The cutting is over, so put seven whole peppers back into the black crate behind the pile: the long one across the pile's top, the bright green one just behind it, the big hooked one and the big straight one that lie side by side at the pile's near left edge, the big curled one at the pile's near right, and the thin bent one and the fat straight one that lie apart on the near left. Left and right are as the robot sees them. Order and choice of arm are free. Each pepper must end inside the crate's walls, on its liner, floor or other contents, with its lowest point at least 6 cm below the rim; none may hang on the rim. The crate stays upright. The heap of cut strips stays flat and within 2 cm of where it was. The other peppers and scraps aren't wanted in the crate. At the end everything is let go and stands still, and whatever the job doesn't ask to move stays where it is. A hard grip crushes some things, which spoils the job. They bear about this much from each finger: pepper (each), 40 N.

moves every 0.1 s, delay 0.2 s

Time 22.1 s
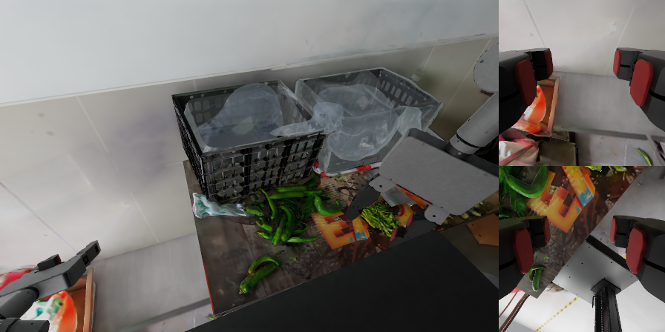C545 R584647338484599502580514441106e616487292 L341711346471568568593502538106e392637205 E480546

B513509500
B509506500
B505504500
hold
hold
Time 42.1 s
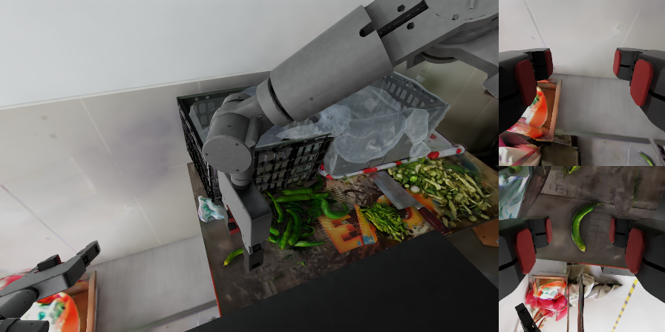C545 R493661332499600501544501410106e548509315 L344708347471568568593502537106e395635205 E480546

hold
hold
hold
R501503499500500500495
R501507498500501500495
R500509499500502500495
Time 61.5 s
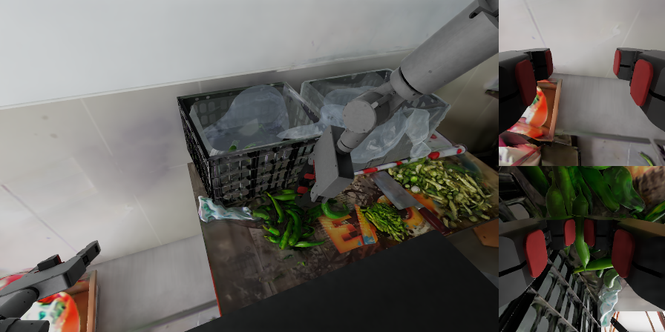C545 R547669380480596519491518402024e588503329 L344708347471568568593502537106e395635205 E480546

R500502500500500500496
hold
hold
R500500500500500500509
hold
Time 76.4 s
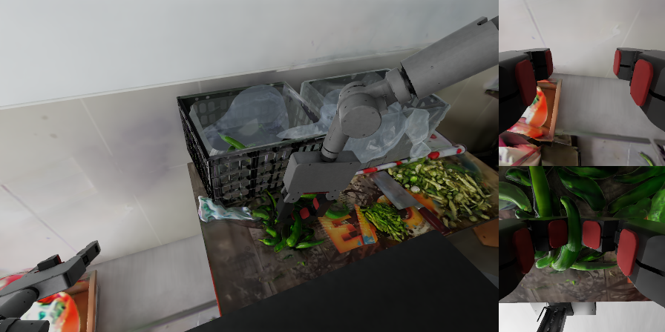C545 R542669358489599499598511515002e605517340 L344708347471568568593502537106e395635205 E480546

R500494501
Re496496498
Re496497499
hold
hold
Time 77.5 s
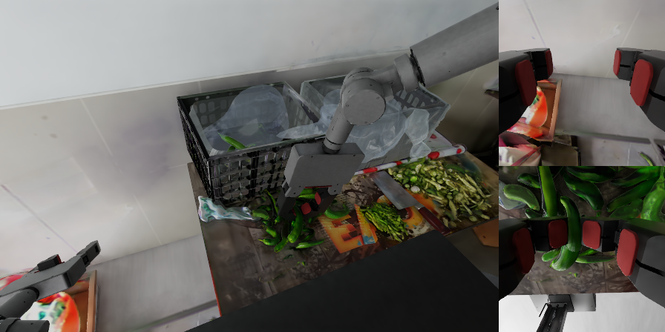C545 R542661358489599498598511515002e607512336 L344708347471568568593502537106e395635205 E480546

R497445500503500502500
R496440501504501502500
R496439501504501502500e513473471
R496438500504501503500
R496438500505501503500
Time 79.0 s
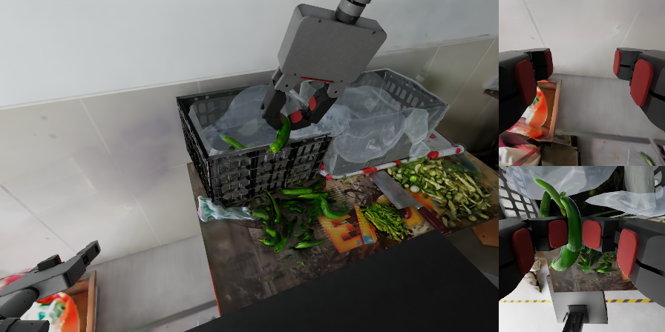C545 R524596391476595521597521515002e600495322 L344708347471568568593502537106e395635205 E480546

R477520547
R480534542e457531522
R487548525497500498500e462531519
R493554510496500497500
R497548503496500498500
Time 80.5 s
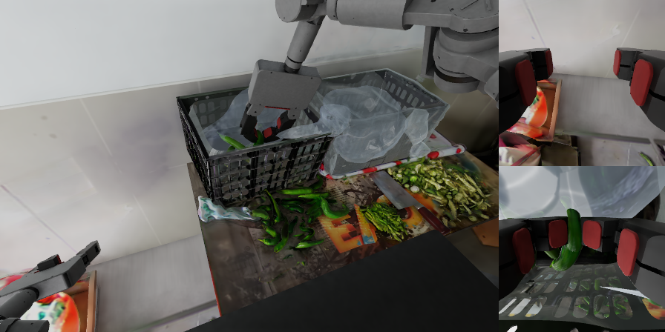C545 R512631415478596519597519513002e574518338 L344709347471568568593502537106e395635205 E480546

hold
R500500500500500500540
R500499500500500500540
R500496500500500500527
R500495500500499500513
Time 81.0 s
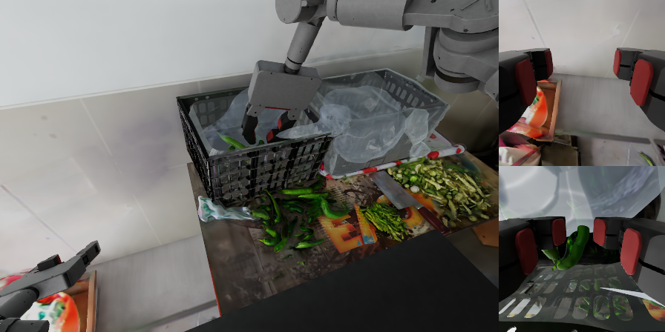C545 R512631415478596519597520513046e574518338 L344709347471568568593502537106e395635205 E480546

R500490500
R500485499501500501509
R501475499502500501500e509484493
R500464499503500502506
R501452497504500502500
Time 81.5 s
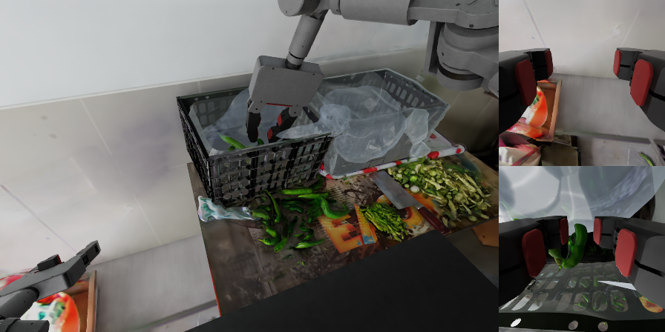C545 R512626414477596519597520515059e576514336 L344709347471568568593502537106e395635205 E480546

R503445495504500502500
R506450479502502501512
R511457464499504499500
R514474451497505498507
R516489444496506497518
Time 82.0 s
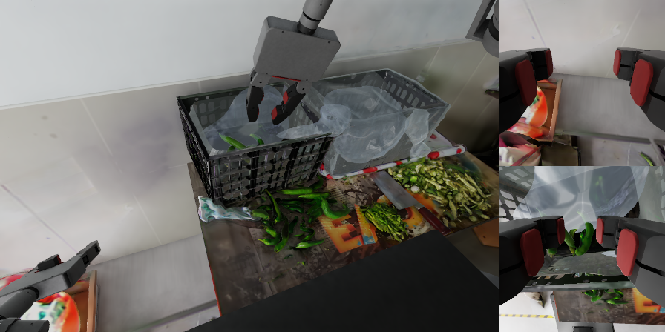C545 R515601407476594524597522512051e584501327 L344709347471568568593502537106e395635205 E480546

R517495442495506497505
R517497443495506497514
R517497442496506497504e509478466
R517498441496506496511e507479465
R515506443495507496506
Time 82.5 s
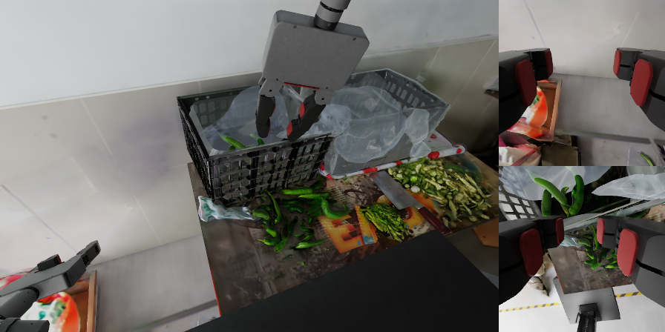C545 R523598376484597518599517500080e592488313 L344709347471568568593502537106e395635205 E480546

R514513444494507496509
R510529453494507496506
R506543462495506497509
R502552472495505497506
R499556479496505497507
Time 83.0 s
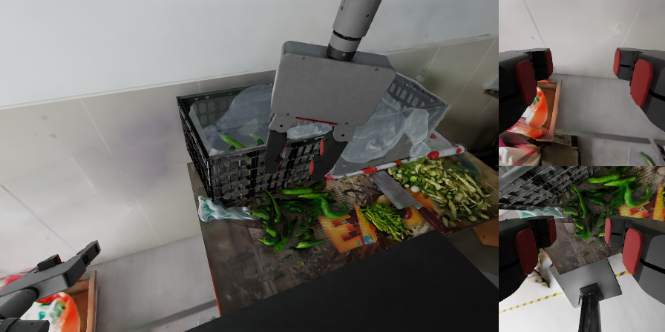C545 R529609349492599509599509486090e591483303 L344709347471568568593502537106e395635205 E480546

R498558481496506497507
R499558481495506497507
R499558485496504497500
R499557488497503498507
R500547493499501499505
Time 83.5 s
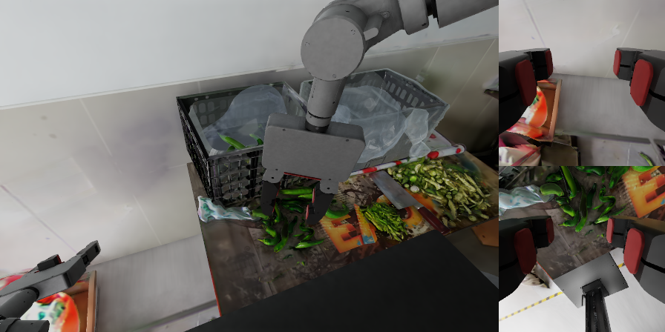C545 R528639340498600502597502476104e579488309 L344708347471568568593502537106e395635205 E480546

R500539497
R499527499
R500518500
R500509500
R500502500
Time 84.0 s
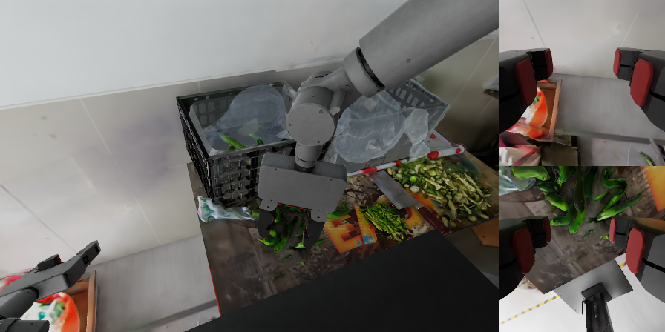C545 R528657338499600501597501475106e568495314 L344708347471568568593502537106e395635205 E480546

hold
hold
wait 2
R500499498500503500500
R501499496500505500500
R500501492500510500500
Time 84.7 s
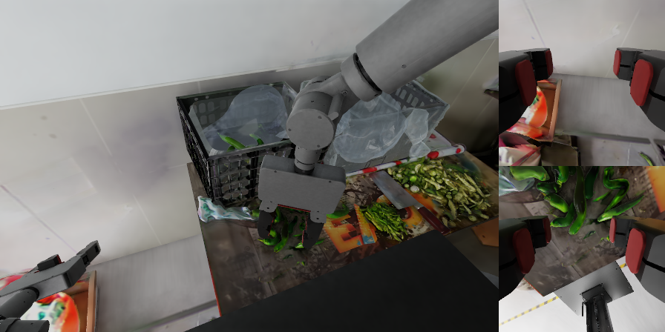C545 R528658337499600500596501474106e567495314 L344708347471568568593502537106e395635205 E480546

R499504489500514500500
R499506485500518500500
R499506483500521500500e492499492
R498506483500521500500e494499494
R498506484500520500500
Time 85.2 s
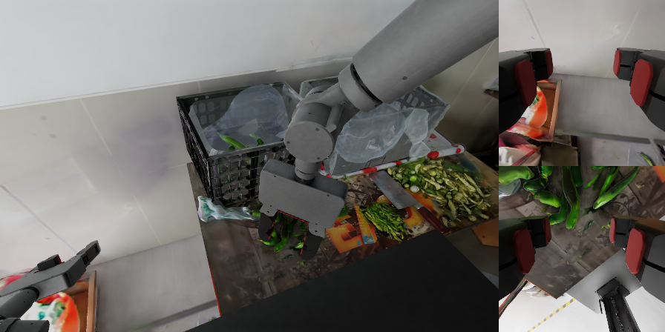C545 R529661330500600500585500447106e563494309 L344708347471568568593502537106e395635205 E480546

R498506488500515500500
R499505492500511500500
R500508496500506500500e500504507
R500511497e500507511
R500507498
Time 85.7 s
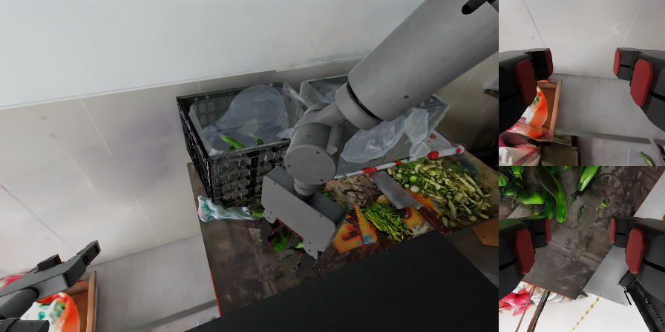C545 R528664325500600501569501428106e559495307 L344708347471568568593502537106e395635205 E480546

hold
hold
hold
R500503500
R500507500
R502508499
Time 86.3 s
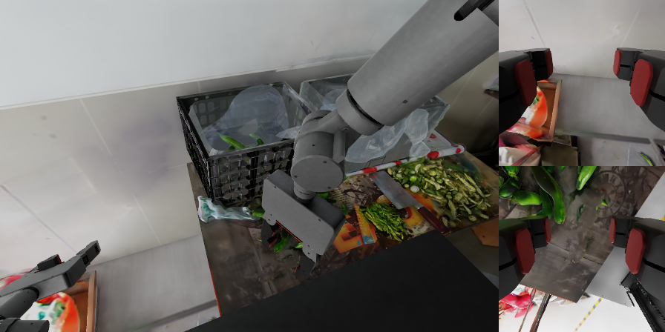C545 R527666325499600500569501428106e559496309 L344708347471568568593502537106e395635205 E480546

R502507498
R502506498
R503506498e501503505
R504505498e502502505
R504504497500498500500
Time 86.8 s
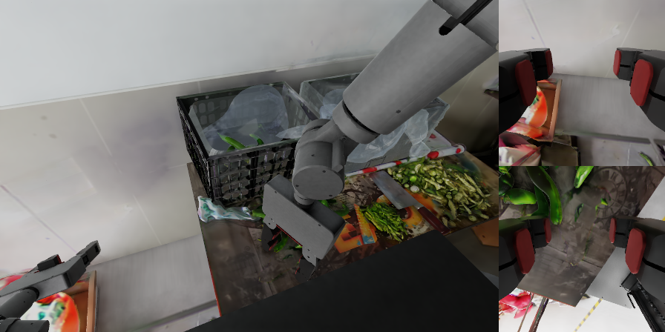C545 R529670324500600501569501428106e557498309 L344708347471568568593502537106e395635205 E480546

R505503497
R500500500500500500500
R500500500
R501501499
hold
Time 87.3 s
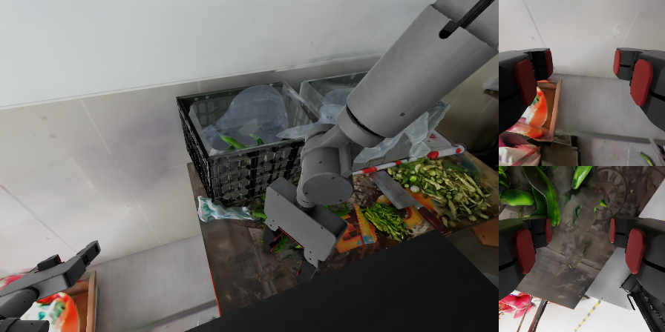C545 R529670324499600501569502428106e558498310 L344708347471568568593502537106e395635205 E480546

R501499499
R501498499
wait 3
R500496500500498500500
R500492501
R501494502500493500500
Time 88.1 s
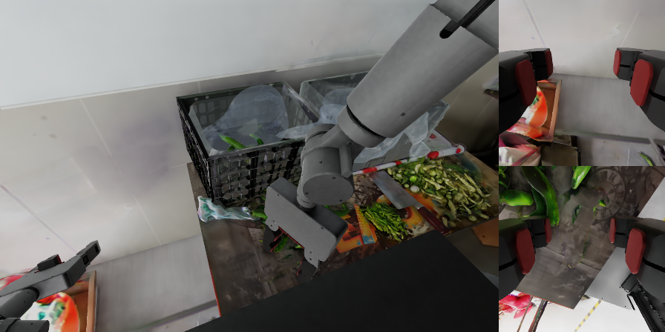C545 R530670323499600501570501429106e558498310 L344708347471568568593502537106e395635205 E480546

R501497503500487500500
R502498504500483500500
R502499505500481500500
R502499505500484500500
R502499504500487500500
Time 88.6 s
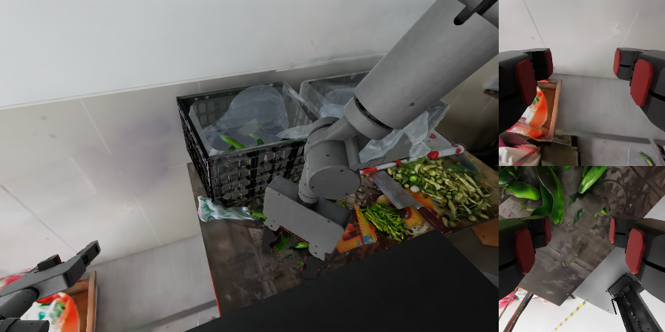C545 R530668326499600501585502447106e562497312 L344708347471568568593502537106e395635205 E480546

R502500502500491500500
R501500501500494500500
R500500501500497500500
hold
hold
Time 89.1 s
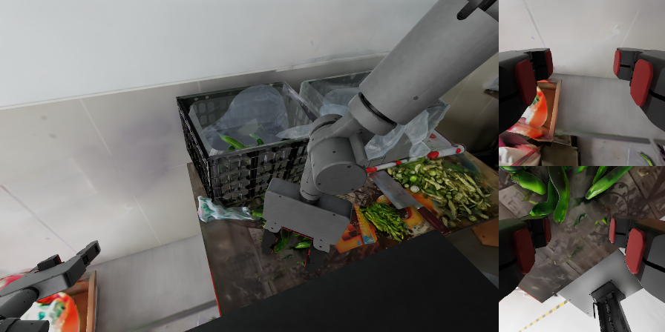C545 R531668326499600501592501461106e564498315 L344708347471568568593502537106e395635205 E480546

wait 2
R501502500
R501505499
R501506499
R501506499
R502506499
R502505498
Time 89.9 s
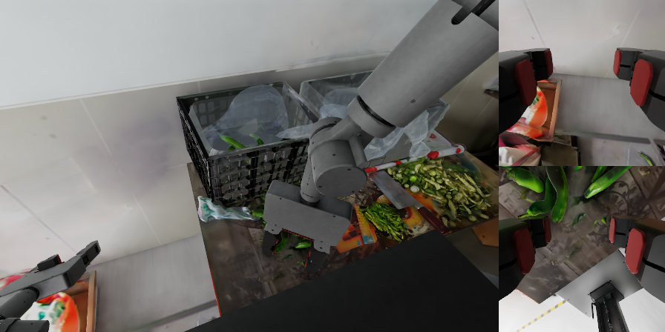C545 R531670326499600501592501461106e563498315 L344708347471568568593502537106e395635205 E480546

R504503497
R506501497
R508501496500501500500
R508500496
R507500496500502500500
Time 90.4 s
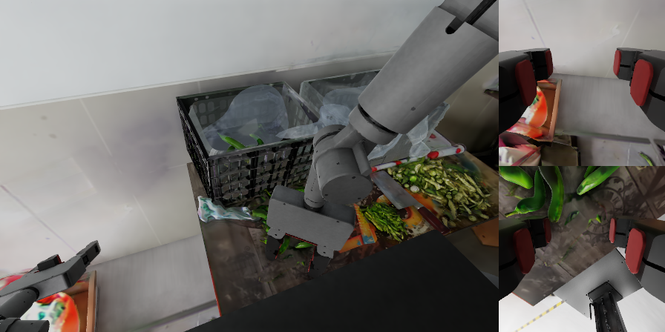C545 R534672324499600500592501461106e562499315 L344708347471568568593502537106e395635205 E480546

R507500497
R507500496500502500500
R507500496
R504500498
hold
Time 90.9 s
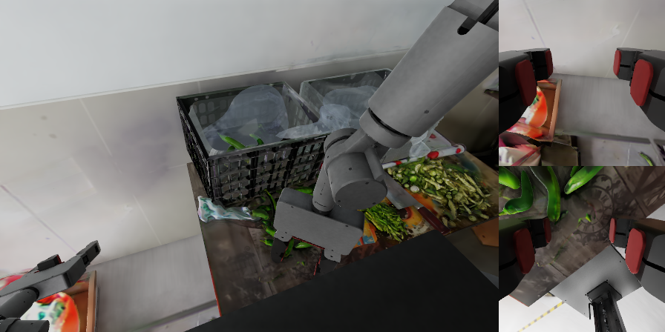C545 R538672321499600500591501459106e562497313 L344708347471568568593502537106e395635205 E480546

hold
hold
R499500500500502500500
hold
R498500500500505500500
R496500500500508500500
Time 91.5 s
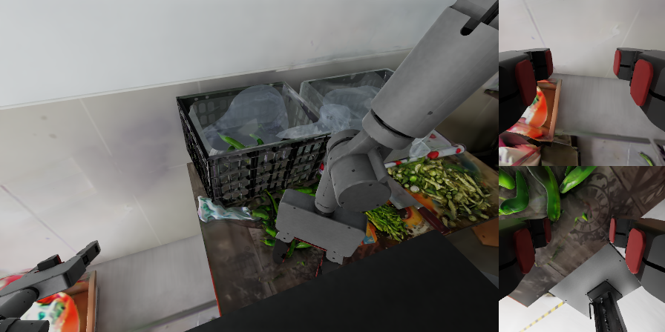C545 R539672321499600500590500457106e562497312 L344708347471568568593502537106e395635205 E480546

R497500500500509500500
R498499501500508500500
R499499503500505500500
R501500505
R503500506
